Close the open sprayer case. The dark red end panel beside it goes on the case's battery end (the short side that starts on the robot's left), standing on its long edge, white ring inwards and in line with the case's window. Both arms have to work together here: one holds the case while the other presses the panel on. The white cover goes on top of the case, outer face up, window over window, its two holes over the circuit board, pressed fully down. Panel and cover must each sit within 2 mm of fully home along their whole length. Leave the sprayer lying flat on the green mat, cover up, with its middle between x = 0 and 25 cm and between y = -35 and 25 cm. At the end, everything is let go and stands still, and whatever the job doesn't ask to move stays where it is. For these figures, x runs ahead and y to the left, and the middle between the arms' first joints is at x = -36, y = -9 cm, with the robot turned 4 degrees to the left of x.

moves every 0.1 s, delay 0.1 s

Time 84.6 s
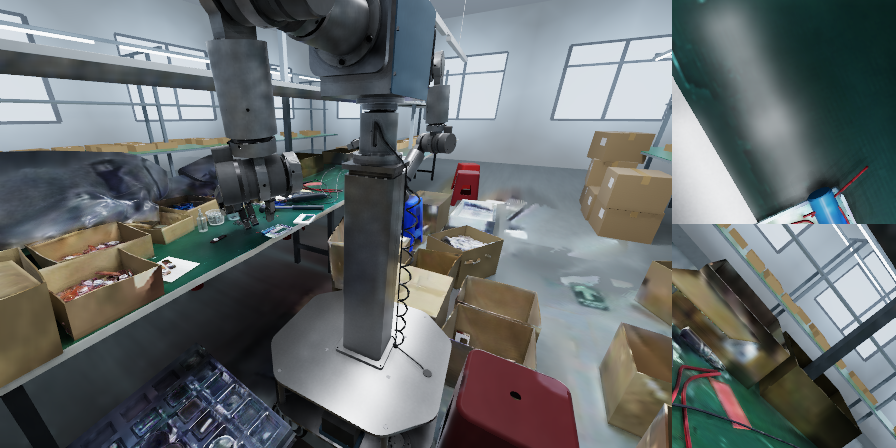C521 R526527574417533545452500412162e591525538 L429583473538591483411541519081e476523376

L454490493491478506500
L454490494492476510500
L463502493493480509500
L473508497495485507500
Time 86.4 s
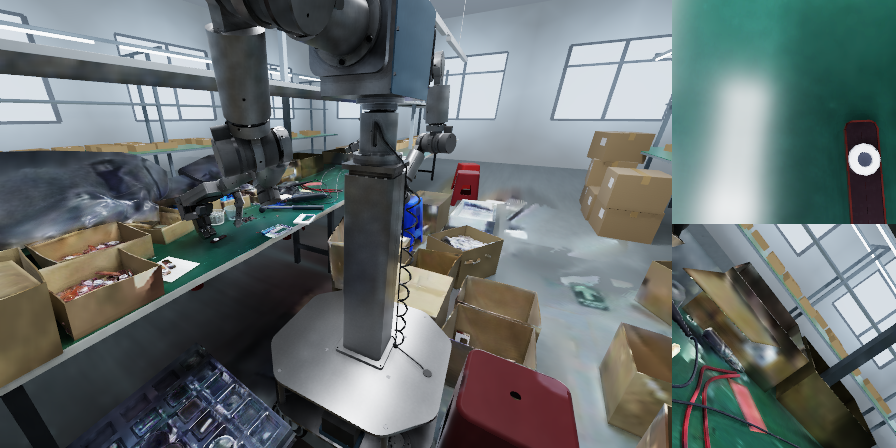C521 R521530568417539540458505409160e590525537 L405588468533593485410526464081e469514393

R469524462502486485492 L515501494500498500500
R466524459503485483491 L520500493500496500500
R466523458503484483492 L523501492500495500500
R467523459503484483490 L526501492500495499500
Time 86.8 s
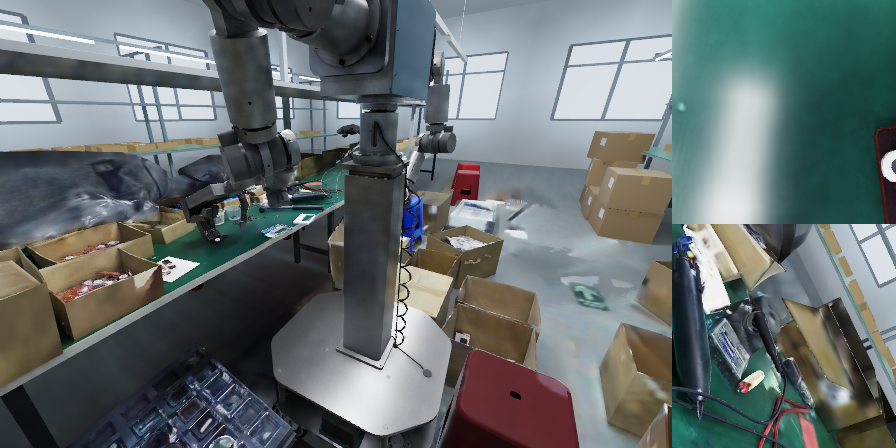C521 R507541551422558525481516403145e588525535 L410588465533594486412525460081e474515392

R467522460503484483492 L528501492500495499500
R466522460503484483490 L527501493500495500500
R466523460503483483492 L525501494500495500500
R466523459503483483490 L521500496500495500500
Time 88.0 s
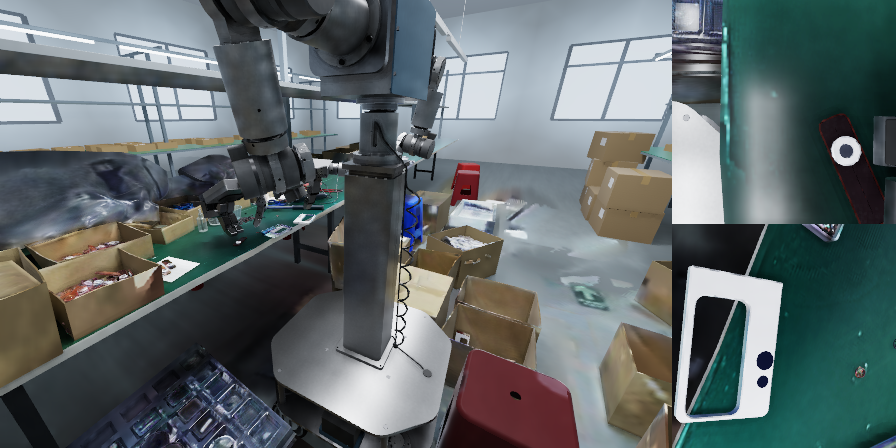C521 R463573497485599499565508424101e569525540 L424586463531591474405527483050e480521381

R475514471502490490493 L490500506499525498485
R483508480501493494500 L493498506500517498495
R489504489501496496500 L495498503500509498500
R495502495 L497498502500504500500
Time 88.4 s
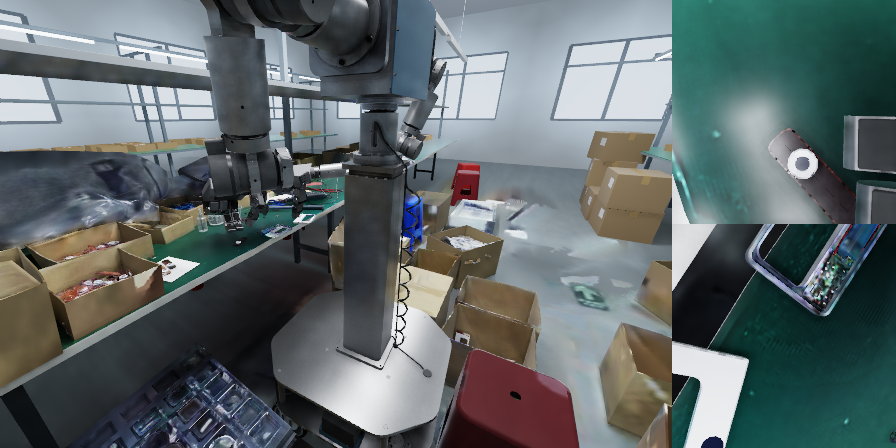C521 R454579486499600500575501434094e557523535 L420586465524590464406530512033e471522378

R498500499
hold
hold
hold
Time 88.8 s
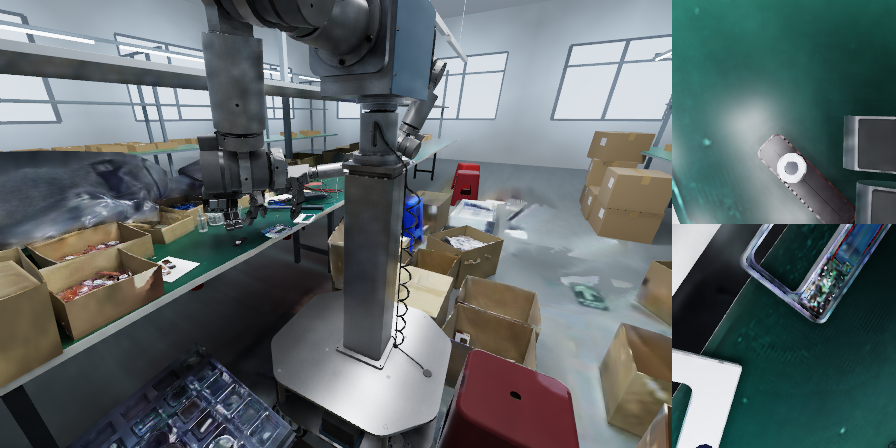C521 R453579486500600501575500434094e555522535 L419585466523590463406530515033e468522377

hold
R499506503500500502500 L497503496500503501500
R498512507501499503500 L495505491499505501500
R496521511503497503500 L490510482498510502500
R495527514503496504500 L485513476497514504500
R497523508503498503500 L486514479498511504500
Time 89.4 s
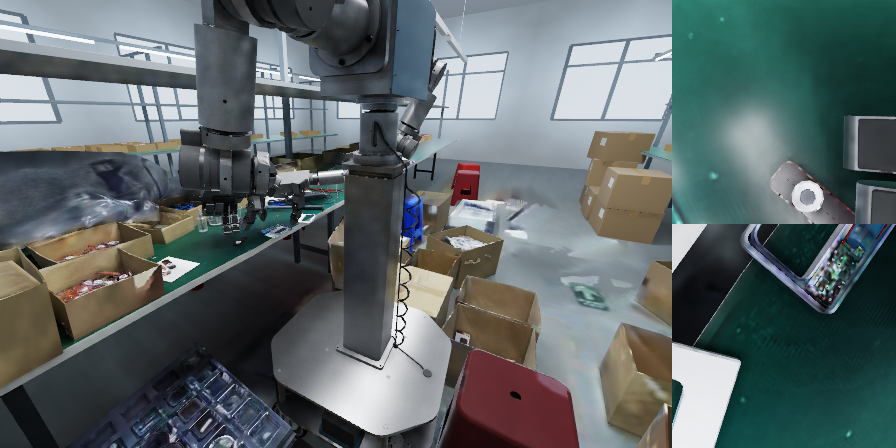C521 R452586489496600501577504436094e552521534 L417588460517590459407528525033e462522371

R499517503 L490514484498508503500
R500512501 L498511492499504502500e488497492
R500507498 L504507499e497499497
R500504500 L509505499
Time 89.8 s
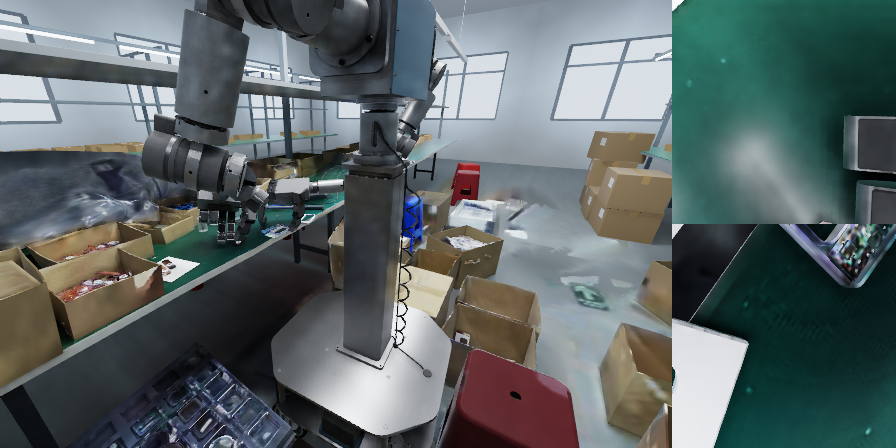C521 R450593491494600504577507437094e549518528 L415593455509590457409526533033e455521364

L515501500
L517501501
L516500503
L515500502500496499500e514504502
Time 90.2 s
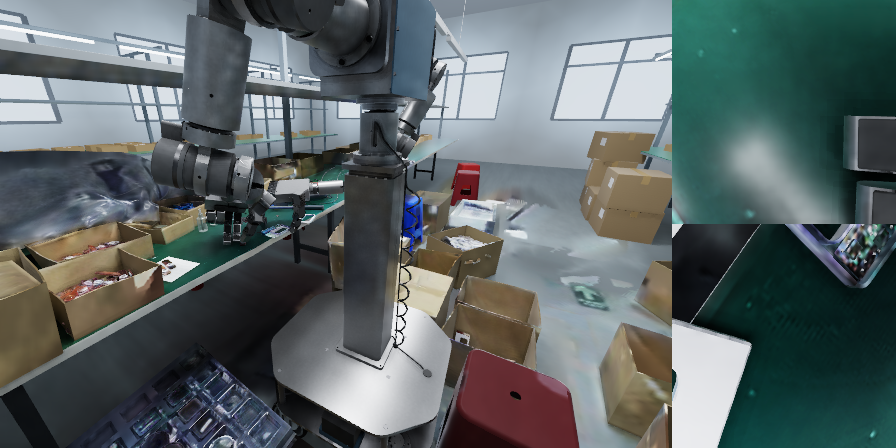C521 R450594491494600504577508437094e548518527 L420594455508589456409525534032e459523364

L515501502500493499500e522505505
L513501502500492500500
L513500502500490500500
L512501501500490499500
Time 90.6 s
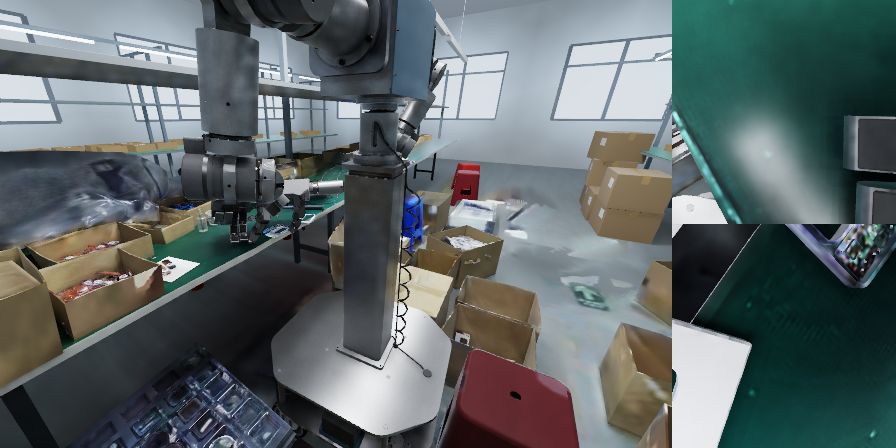C521 R450594491494600504577508437094e548518527 L426594456513589457406525524032e469525366

L512501502500491499500
L510501502500491500500
L510501502500492499500
L509500502500492500500
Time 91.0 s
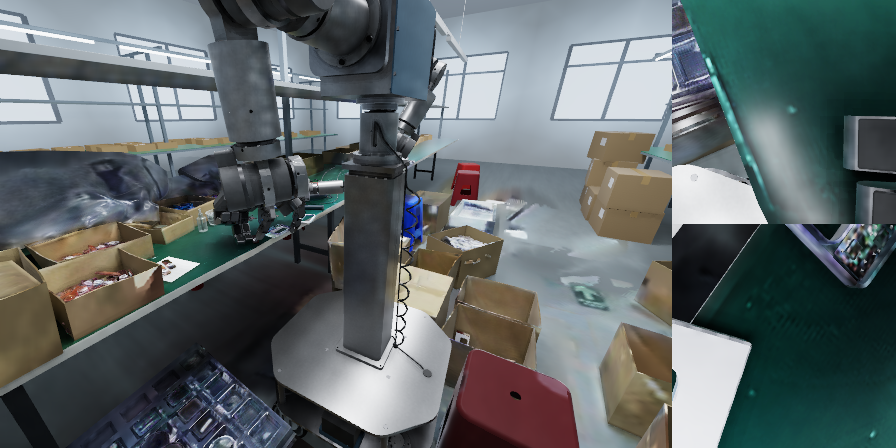C521 R450594491494600504577508437094e548518527 L430594458519590460404526511032e480525371

Re498500505 L509500504500492500500
Re498500505 L509501504500492499500
L509500504501491499500
L509500504501492499500
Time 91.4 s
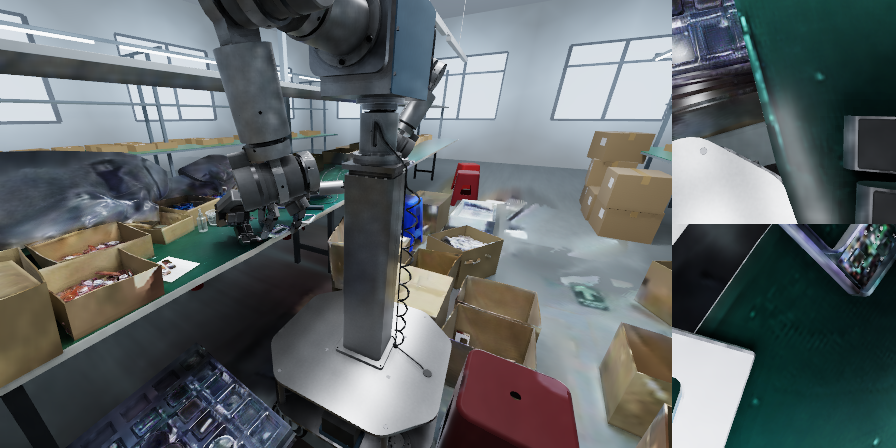C521 R451594490494600504577507437094e548518527 L434594459526590464404527498032e484524374

L509500504501491499500
L509500505502491499500
L509500506502491499500
L508501506501491499500
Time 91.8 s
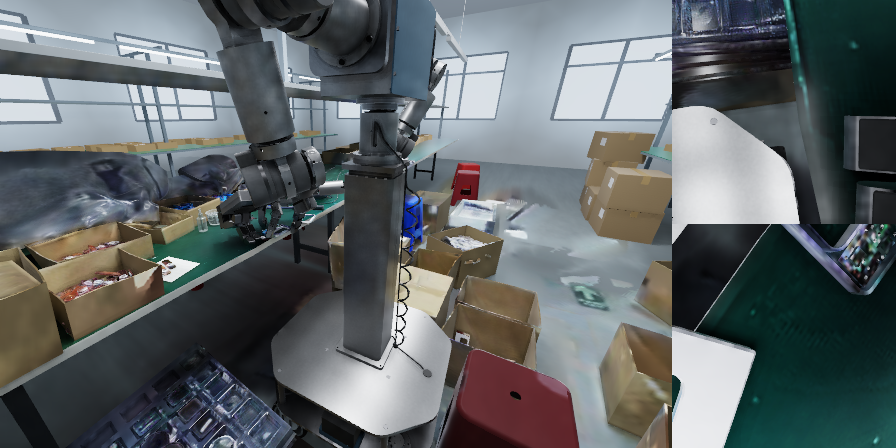C521 R451594490494600504577507437094e548518527 L437594461532590470405528484032e486522378

L507500506501491499500
L507500506501492499500
L507500506501492499500
L503496504501495500500
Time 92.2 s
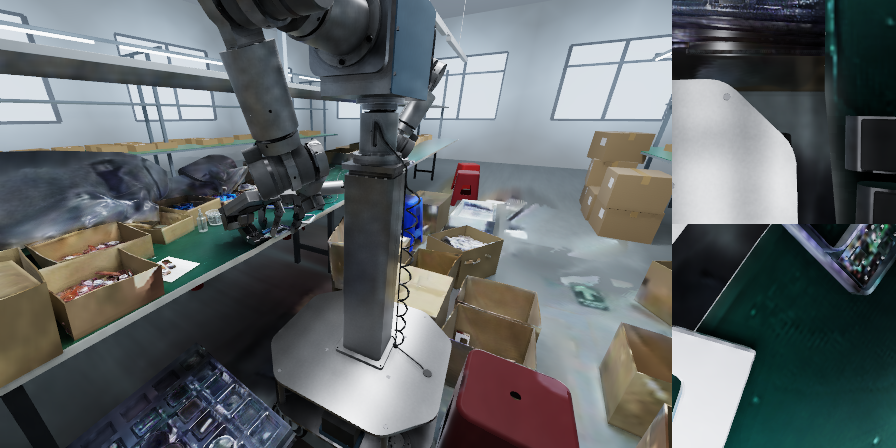C521 R451594490494600504577507437094e548518527 L440594463537590477409530472032e487520383

L500493501
L497489502506499496500
L494486504511500493500
L490487509518500489500e491512476
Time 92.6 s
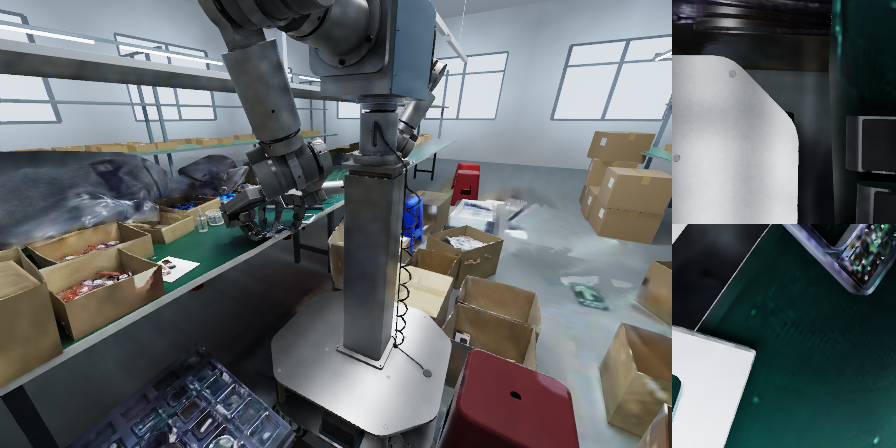C521 R451594490494600504577507437094e548518527 L441590465541590484411536472032e488520382

L488490513523499486500e484513474
L488493512523500486500
L487493512522500487500
L490494508515500491500
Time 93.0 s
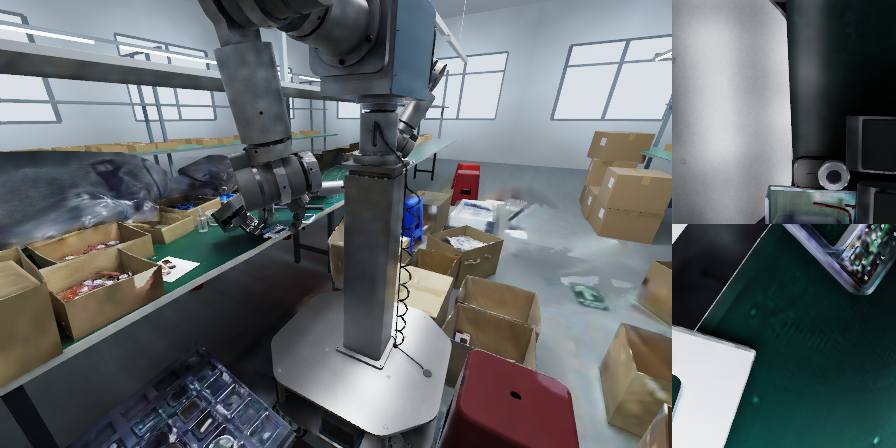C521 R451594490494600504577507437094e548518527 L437586471560579513422561489032e484524373

L494498503507501496500
L496500501503500498500
hold
hold
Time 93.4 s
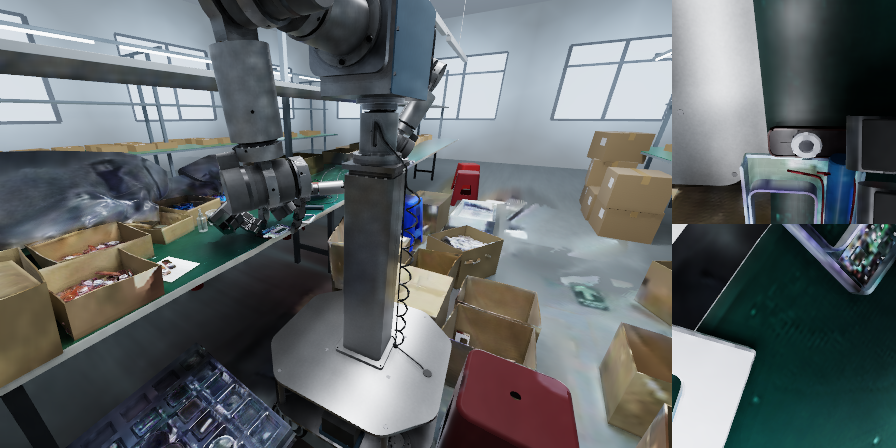C521 R451594490494600504577507437094e548518527 L435585473565572522426567497032e480525370

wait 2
R500500499500500500487 L500499499497500503500
R500500500500500500487 L500499498495501506500
R500500500500500500480 L501497496489503512526
R500500500500500500484 L501496495483504518526
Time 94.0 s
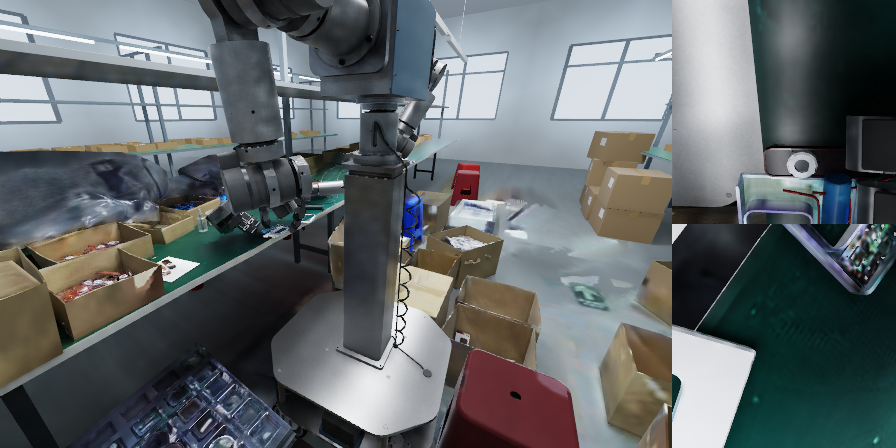C521 R451594490494600504577507437077e548518527 L434585471559579515421561492041e481525371

R500500500500500500494 L502498496482504519526
R501500502 L504501498481505519518
R502500503 L504510500485503513505
R502500504 L504514503490501507500
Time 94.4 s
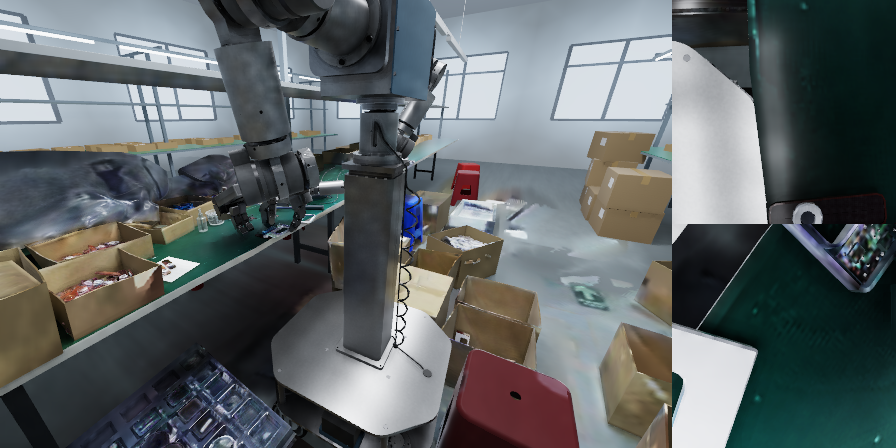C521 R451594491494600504577507437068e548518528 L435586469536593488407534484077e483522377

R501500503 L505510499495501504500
L507505497
L510502495
L512501494
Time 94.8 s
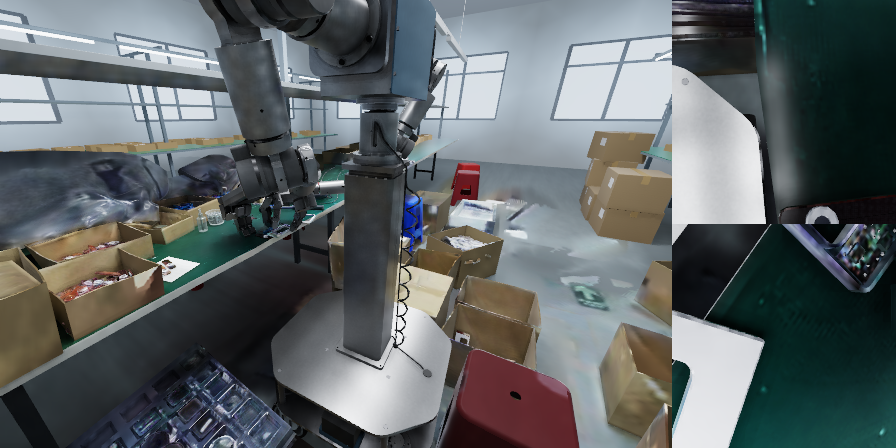C521 R452594492494600504577507437067e548519530 L437589469530594482405527483077e483521380

L512501494
L512501493
L510500494
L508500496
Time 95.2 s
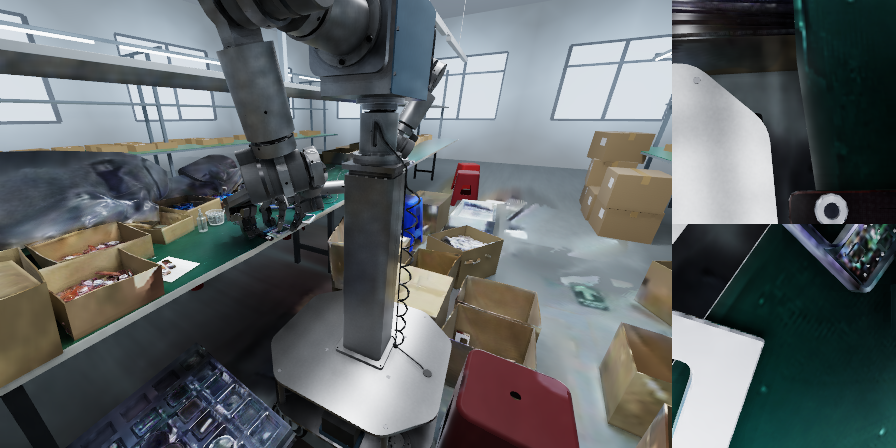C521 R452594492494600504577507437067e548519530 L442589467530594482405527483077e486522377

L504499498
Re498500505 L501497499501500499500
Re498500505 L496491499505499496500
L492486499508499493500
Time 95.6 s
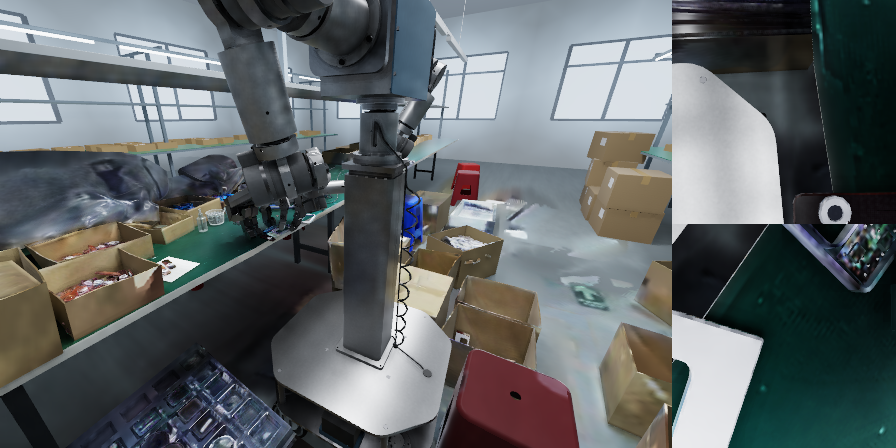C521 R451594492494600504577507437067e548518530 L443588466532593484406529484077e487523375

L490487504514497487500
L488491508519495482500
L486492509519496482500
L487494509517496482500
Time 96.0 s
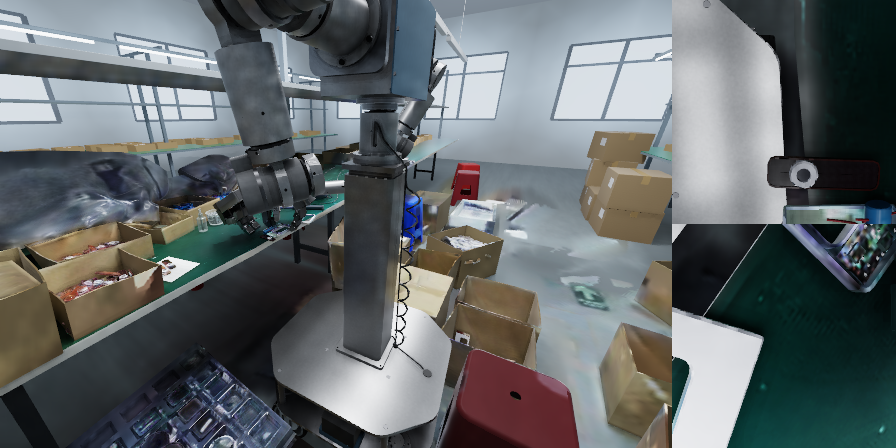C521 R451594492494600504577507437067e548518530 L439583468552585506415552489077e486525370

L491497507512497487500
L494497504507498493500
L496499501503499497500
hold
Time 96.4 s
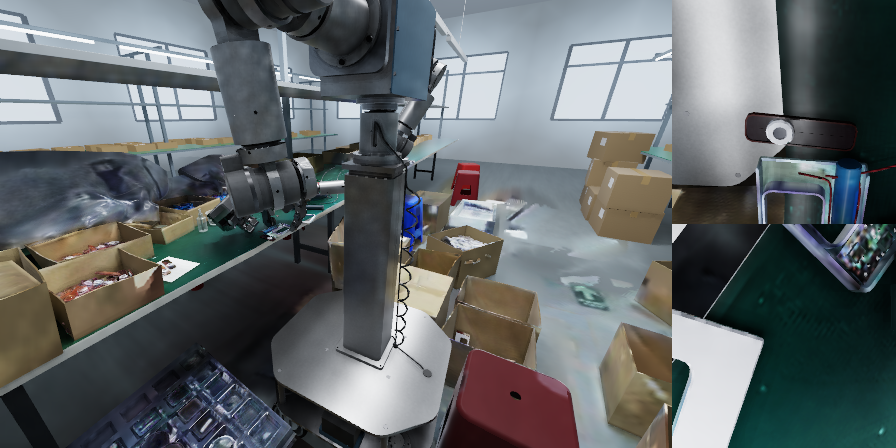C521 R452594492494600504577507437067e547518531 L436581471565573522426567496077e482525368

hold
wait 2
R502500497500502500500 L505500495499500501500
R504500494500504500500 L510500490498500503500
R504500492499504500500 L520501479497499506500
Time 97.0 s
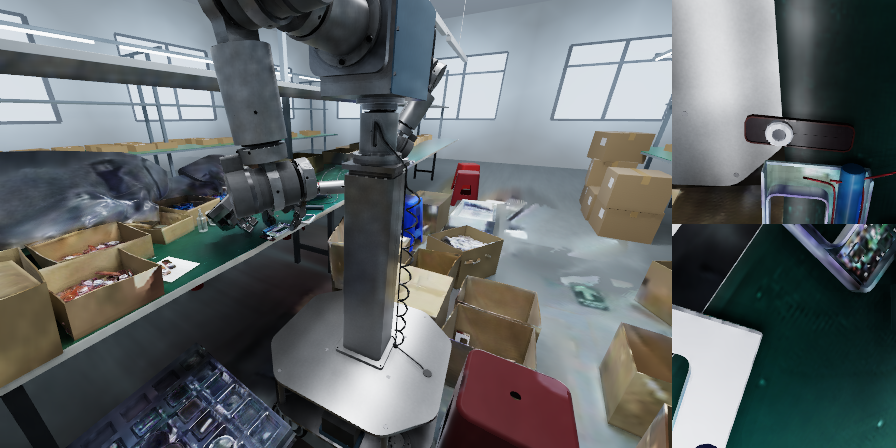C521 R452594492493600505576508435067e548518529 L436581470564574522425566496077e484526366

R504500490499504500500 L528503469496499509500
R501500493 L532504466495500509500
R499500494 L533505465494500510500e527494467
R499500497499500498494 L528507470495500509500e519494472
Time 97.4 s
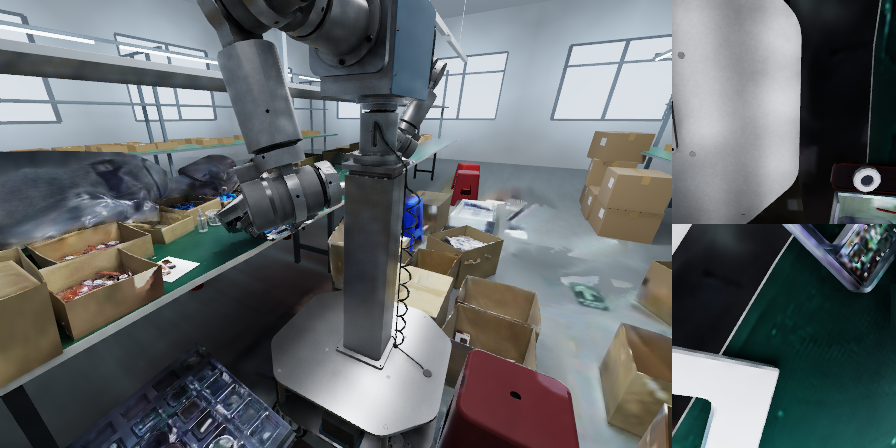C521 R453594489494600504573508432067e549518523 L448581457553583517417555490077e493525355

R500501499499500497494 L524511475496500507500
R499501499498500498494 L515518486498500504500
R499501501498500498495 L505523494
L502522499
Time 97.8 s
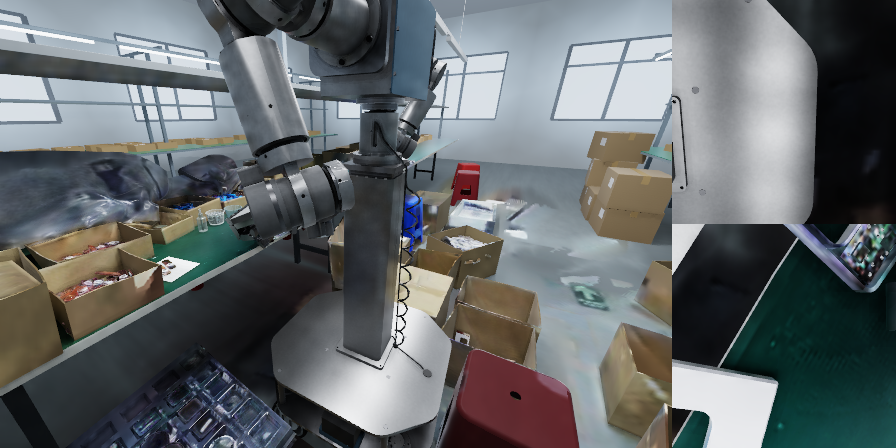C521 R452594488497600502573504432063e549518524 L457588449546588514413547488077e497524346

L500519501
L496511504
L493505507
L496502505
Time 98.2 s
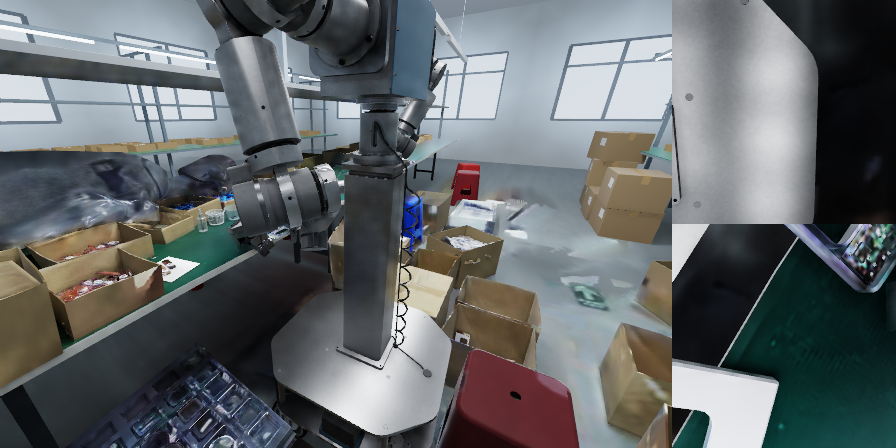C521 R452594488498600501573503432062e548518525 L455594449545588513412546488076e493525348

hold
hold
hold
L501500502
L502500505
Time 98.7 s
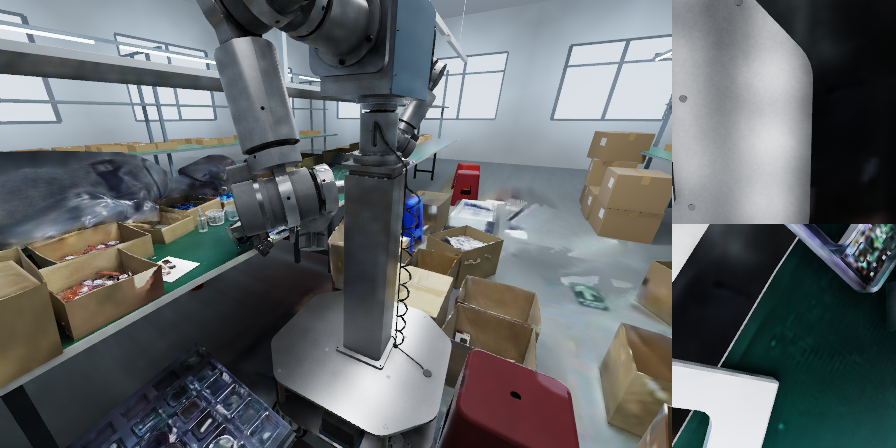C521 R452594488498600501573503432062e548518525 L455594450544589513412546487076e492525349

L501500506
L501499506
L500497504
L499495503
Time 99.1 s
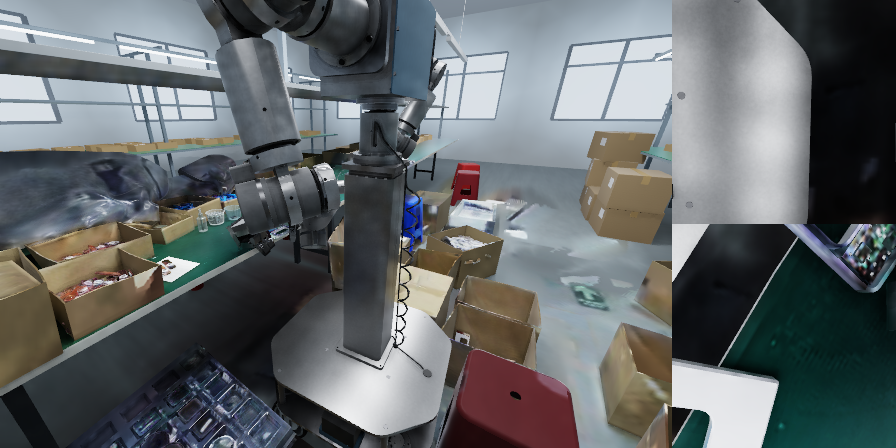C521 R452594488498600501573503432062e548518525 L455594452544589513412546487076e493525351

L499494502
L499493501
L499494501
L499494502
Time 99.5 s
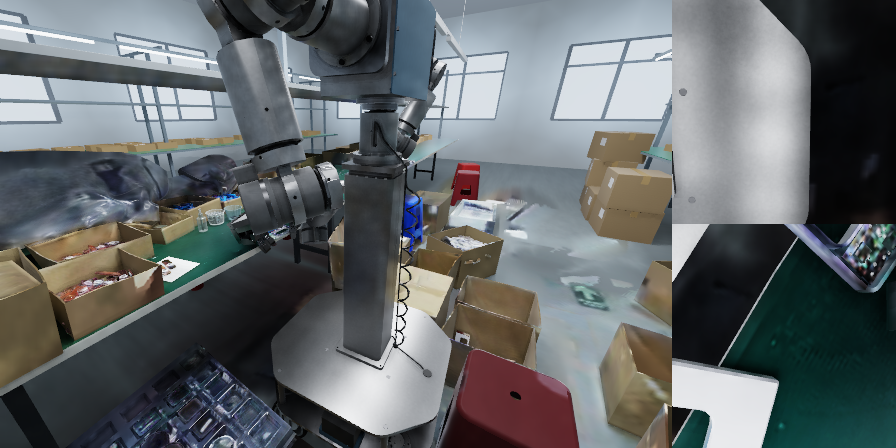C521 R452594488498600501573503432062e548518525 L455592453545589512412546488076e494525352

L499494503
L498495504
L500497504
L502498505
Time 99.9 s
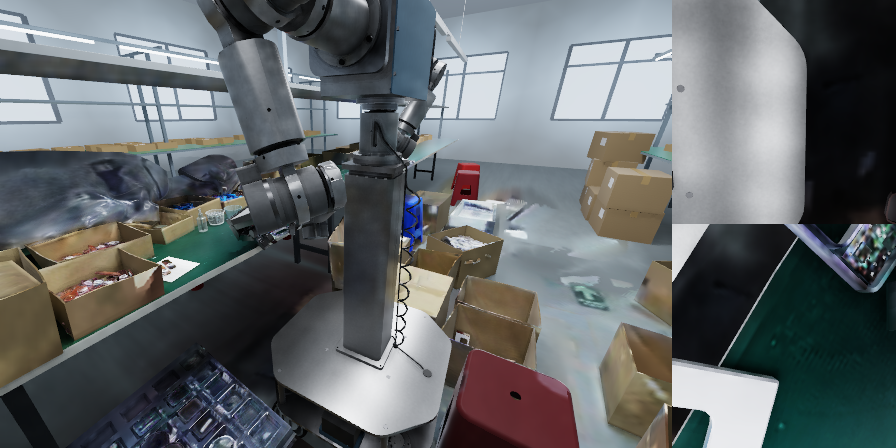C521 R452594488498600501573503432062e548518525 L454589454545588513412546488076e495525352

L503499506
L503500506
L502499505498500501500
L501499505496500501500
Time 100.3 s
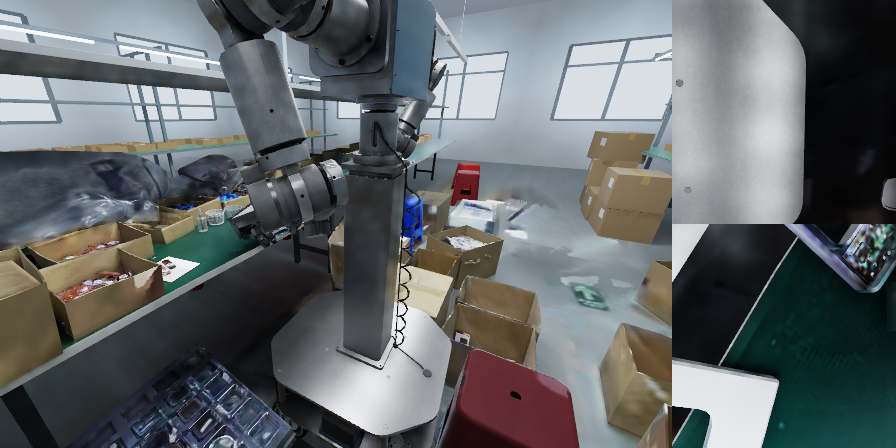C521 R452594488498600502573503432062e548518525 L455589456544589512412546487076e496525355

L499498505496500502500
L497497505495500503500
L498498502497500501500
L499498500
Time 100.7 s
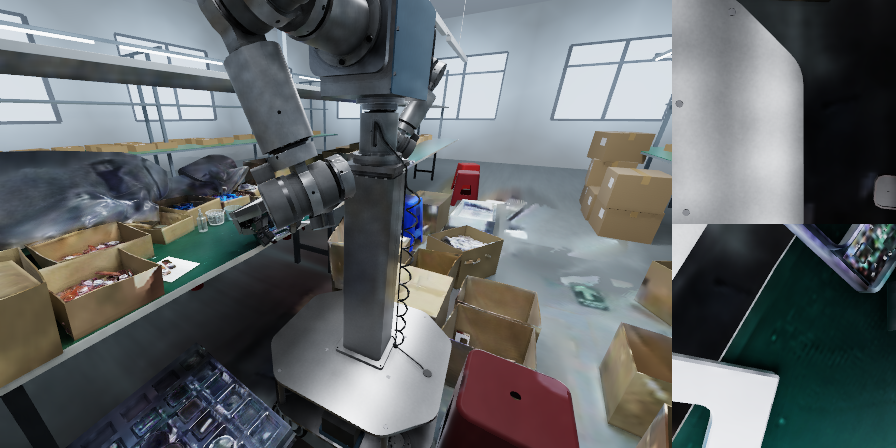C521 R452594488498600502573503432062e548518525 L454588458541591505410541484076e498524360

L492496500501500498500
L485494501503500496500
L477492511506500491500
L470490521508500488500
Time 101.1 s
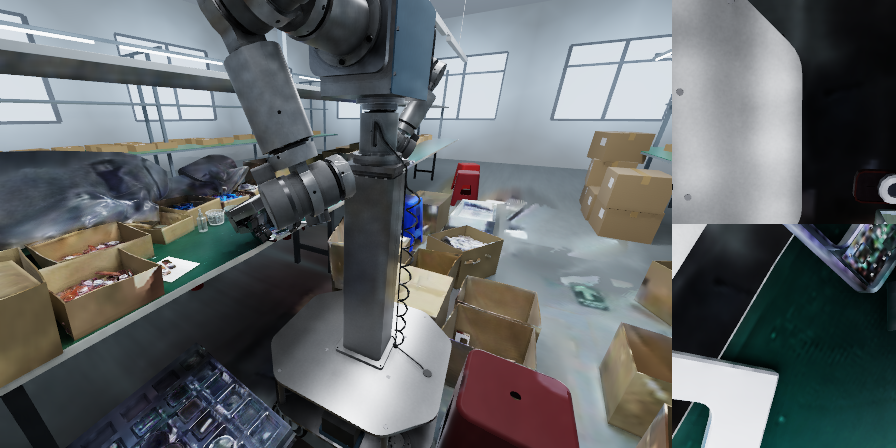C521 R452594489498600502573503432062e548518525 L450586459547588508413547487075e497524361

L468488526510499487500
L467489525510499486500e490495538
L475491519508500490500e486497526
L485493514506498493500
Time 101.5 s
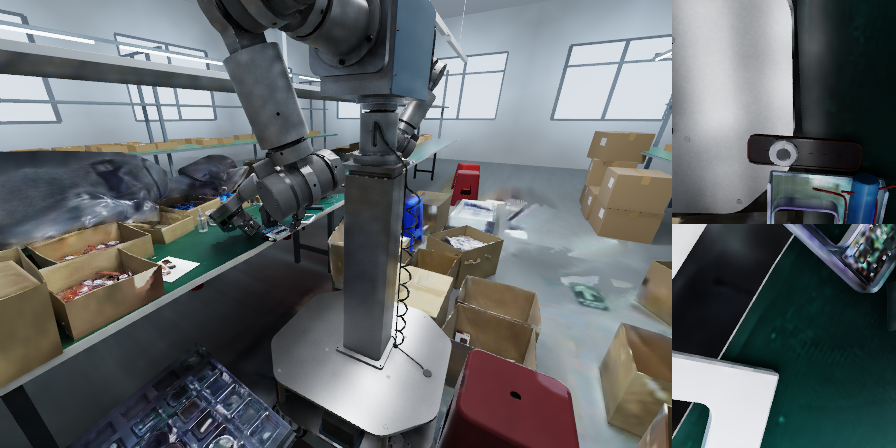C521 R452594489498600502573503432062e548518525 L437582469562576519423564494077e493523372

L493497506
L498498502
hold
hold
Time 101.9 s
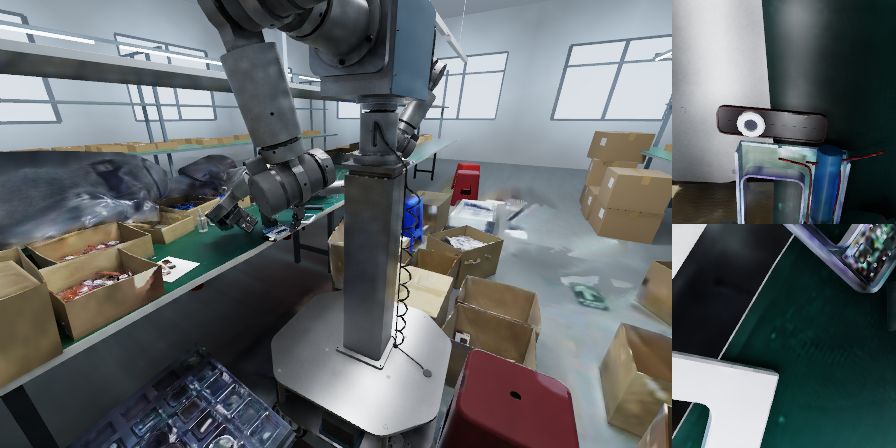C521 R452594489498600502573503432062e548518525 L434581472565573522426567495077e490523375

hold
L505500496499501502500
L510500492498501503500
L520500485497502505508
L529500479495503507508
L532501477494503508508
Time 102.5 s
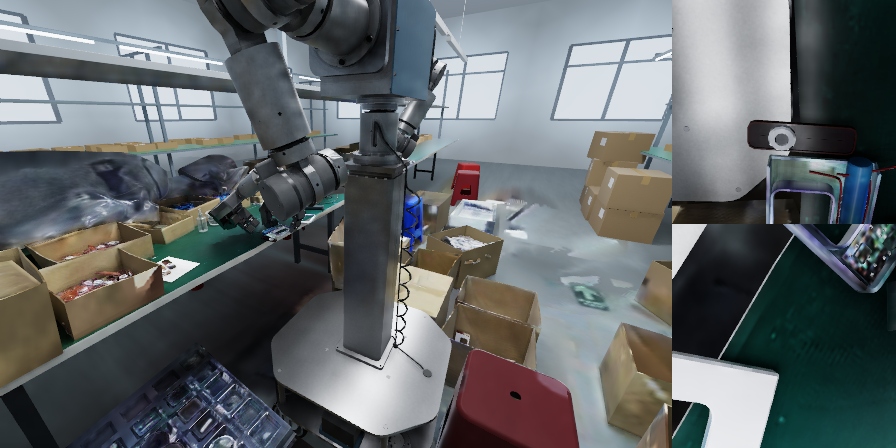C521 R452594489498600502573503432062e548518525 L440580467560578518422562495084e496523371

L532501477494503508506
L532500477494503508507
L532500477494503508506
L532500477495503508508
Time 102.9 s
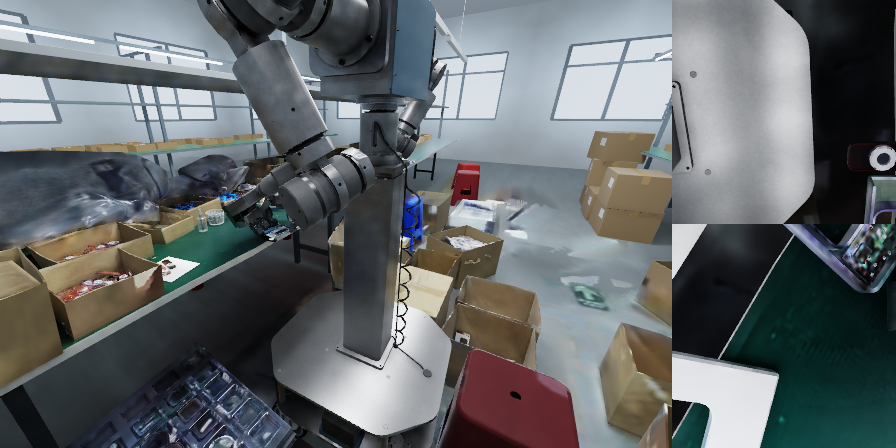C521 R452594489498600502573503432062e548518525 L453580458550586508414551493096e505521359

L532500477495504509506
L531501477494504509507
L531500479495503507506
L523507485496502505508
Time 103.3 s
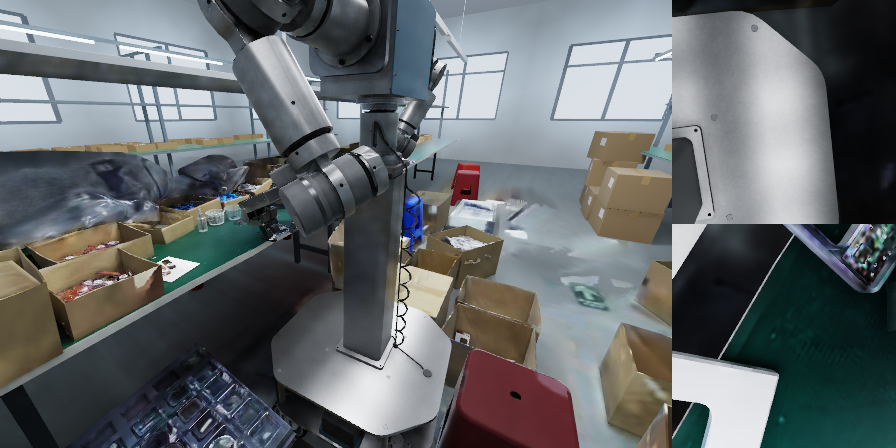C521 R452594489498600502573503432062e548518525 L466580448539592499408539494109e508520347

L515513491497502503506
L507517496499501502507
L501519499500500501505
L499517500
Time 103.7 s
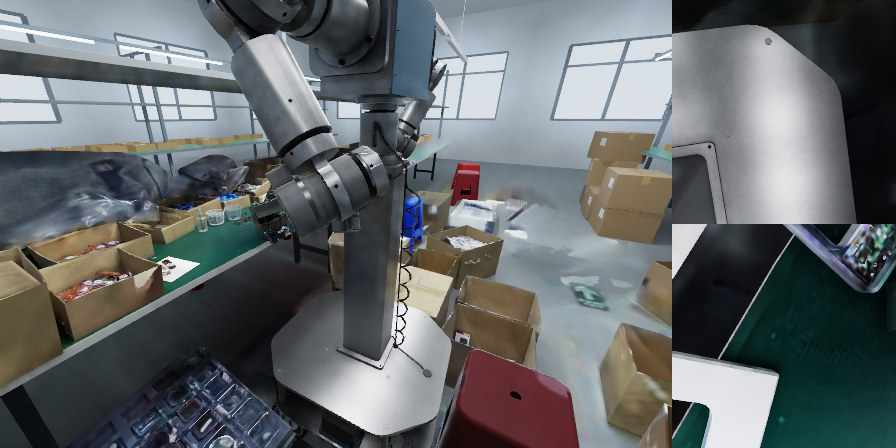C521 R452594489498600502573503432062e548518525 L472585444535594496406535494121e507519344

L498513500
L496507502
L495503503
L495501503
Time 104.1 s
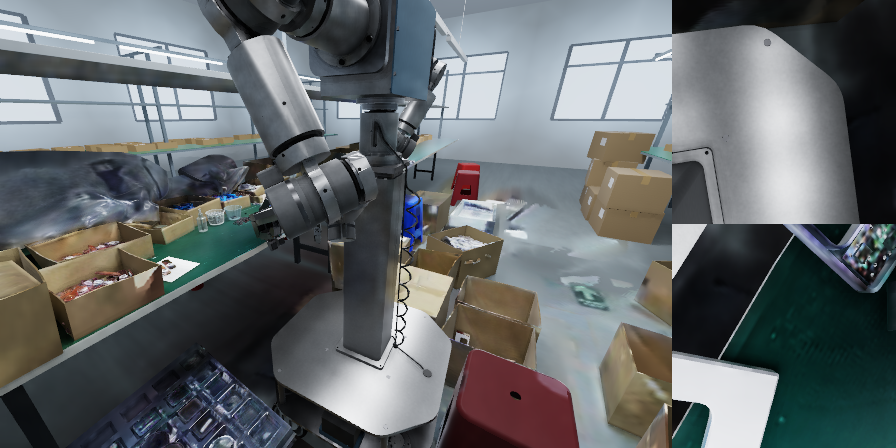C521 R452594489498600502573503432062e548518525 L471590444535594495406534494122e504521345

L494500504
L495500503
L496499502
L497499502
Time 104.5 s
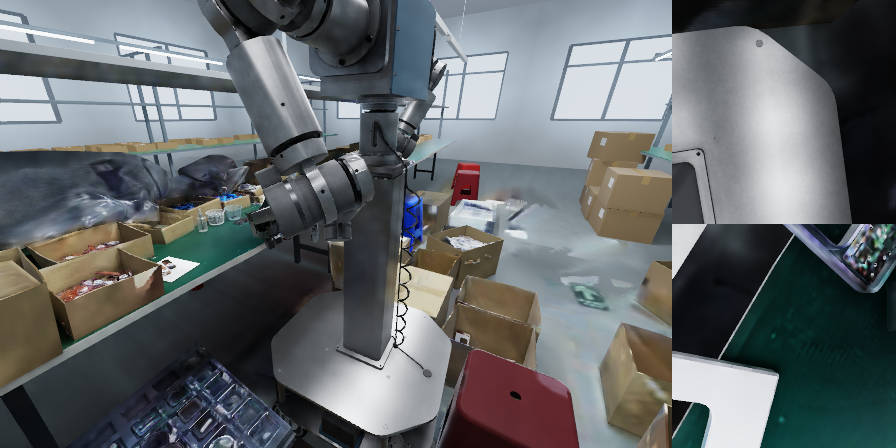C521 R452594489498600502573503432062e548518525 L469590446534594496406534494122e504521346

L497499502
L497499502
L497499502
L498499502
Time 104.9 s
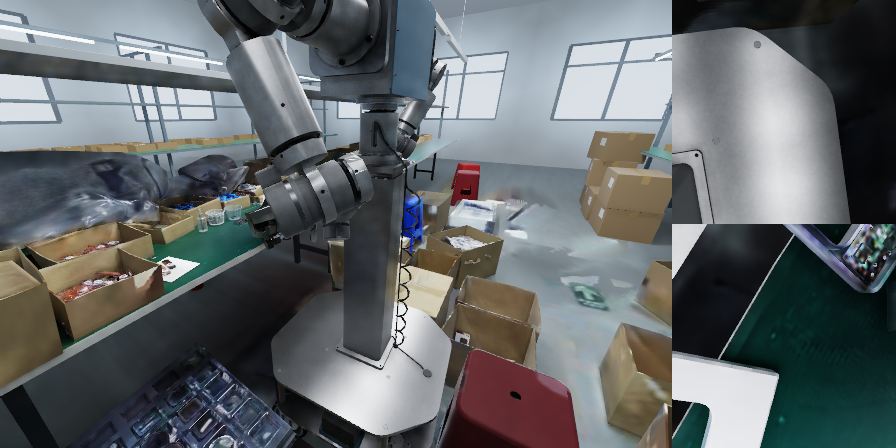C521 R452594489498600502573503432062e548518525 L468590446534594495406534494122e503522347

hold
L501500499
L503499498
L505499496
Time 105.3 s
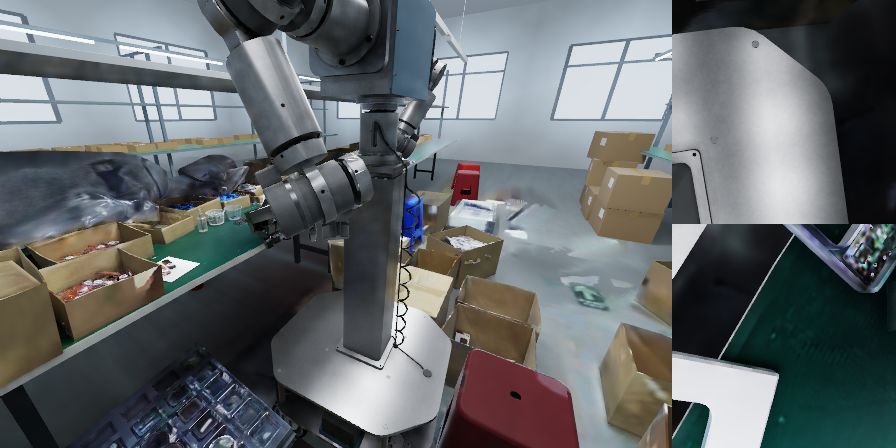C521 R452594489498600502573503432062e548518525 L467590447534594496406534494122e504522347

L507499495
L507496496e509496496
L506494497
L501488499
